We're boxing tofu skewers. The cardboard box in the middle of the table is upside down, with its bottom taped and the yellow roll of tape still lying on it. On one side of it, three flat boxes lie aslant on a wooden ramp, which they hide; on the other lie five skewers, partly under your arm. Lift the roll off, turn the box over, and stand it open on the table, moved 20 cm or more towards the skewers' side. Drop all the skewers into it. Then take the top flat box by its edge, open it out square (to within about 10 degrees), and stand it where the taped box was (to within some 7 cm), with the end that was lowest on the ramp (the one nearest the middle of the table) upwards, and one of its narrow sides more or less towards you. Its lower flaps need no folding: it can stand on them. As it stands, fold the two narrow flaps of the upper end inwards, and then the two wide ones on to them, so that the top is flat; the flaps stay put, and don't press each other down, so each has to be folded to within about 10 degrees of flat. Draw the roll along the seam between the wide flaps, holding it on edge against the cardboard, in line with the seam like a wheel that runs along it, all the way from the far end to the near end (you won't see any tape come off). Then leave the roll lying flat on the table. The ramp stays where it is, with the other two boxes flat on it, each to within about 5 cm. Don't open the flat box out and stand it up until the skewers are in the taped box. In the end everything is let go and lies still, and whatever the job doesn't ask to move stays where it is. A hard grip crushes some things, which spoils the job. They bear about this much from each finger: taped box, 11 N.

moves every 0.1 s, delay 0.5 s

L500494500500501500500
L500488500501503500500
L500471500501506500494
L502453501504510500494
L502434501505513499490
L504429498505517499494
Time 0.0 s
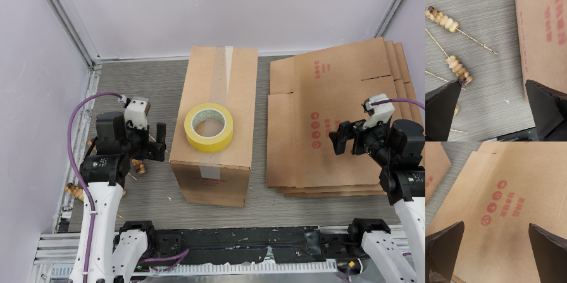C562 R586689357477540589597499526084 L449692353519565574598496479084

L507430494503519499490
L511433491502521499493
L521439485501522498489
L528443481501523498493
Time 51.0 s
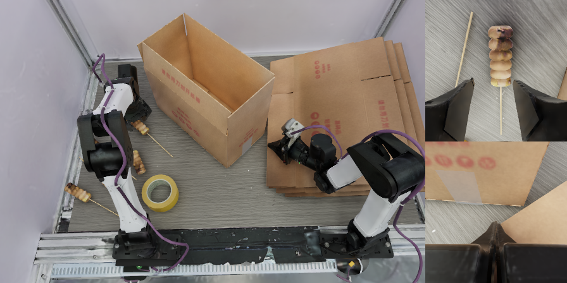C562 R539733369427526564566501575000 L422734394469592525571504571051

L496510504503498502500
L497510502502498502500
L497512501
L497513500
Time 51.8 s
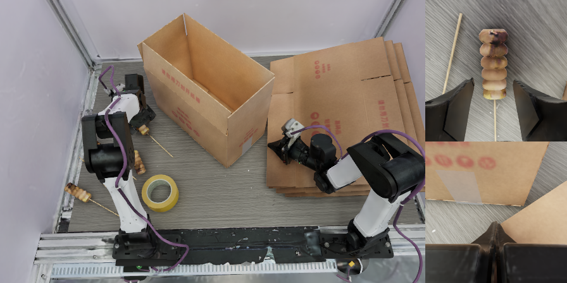C562 R539733369427526564566501575000 L424741396466588533570500572051

L497514497498498501500
L497513496498498501500
L497511497498498501500
L498511497498498501461
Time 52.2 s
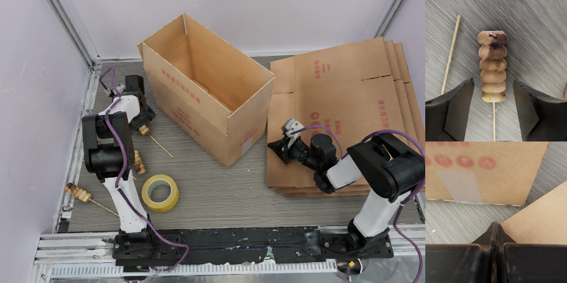C562 R539733369427526564566501575000 L424742396465587535570499572051

L498511497498498501461
L498510497498498501472
L498508497499498501482
L498508497499499501481
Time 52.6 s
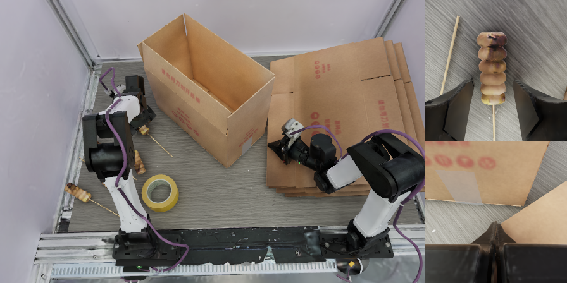C562 R539733369427526564566501575000 L424743396465587535570499572051

L499508498499499501481
L500508498
L500508498
L500508498
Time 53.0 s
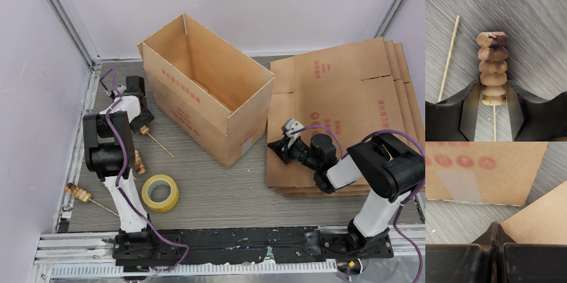C562 R539733369427526564566501575000 L424743396465587534569500572031

L500508498
L500508498
L500508498
L500508498
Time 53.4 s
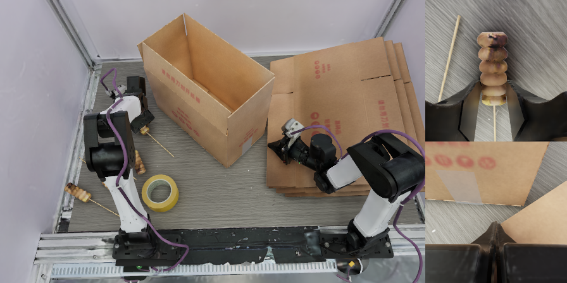C562 R539733369427526564566501575000 L424743396464587534569500573031

L500508498
L500508498
L500508498
L500508498
L500508498
L500508498
R498500503 L501502498
R498501506500499500500 L501496498
R495503513499497500500 L503481498
R492502521500496500500 L504466498500499499490
R488498529501495500500 L503452497503497499490
R488498530502494500500 L501438500509494499490
R490497521502495500500 L500441502510495499490
R491497517502495500500 L498434505516493499490
R491496514502496500500 L496434505519491498490
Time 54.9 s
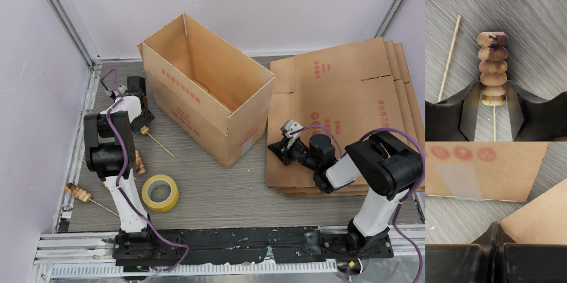C562 R539735370427529562565502576000 L424743396463587533568501573031

R491494515502497500500 L495432503522490496490
R492493514502498500500 L494430500524489495490
R492492513503498500500 L491432498525488493490
R491492512503498500500 L490434500526488492490
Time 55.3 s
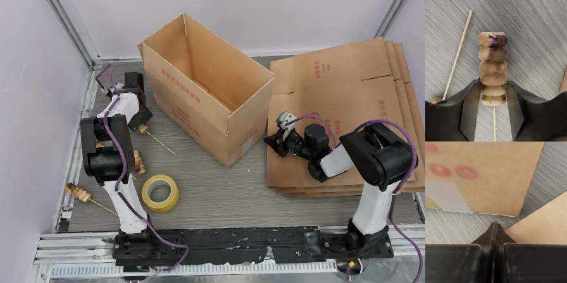C562 R537736377425529560563503577000 L424737394463587532565500576031

R491491514503498501500 L492435502527489490490
R491490515503498501500 L494435503527491488490
R492489518504498501500 L496434503528492486490
R491488519504498501500 L496433503528493486490
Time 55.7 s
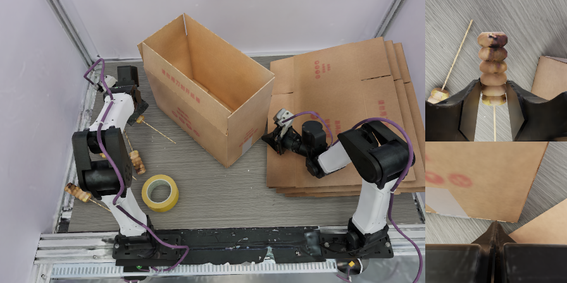C562 R535737379425530558562503579000 L424723395461582543559486580031

R491488519503497501500 L498432502528494485490
R491488520503497501500 L499431502527496484490
R492489516503497501500 L502445502521498488490
R493491514503497501500 L502444502521499487490
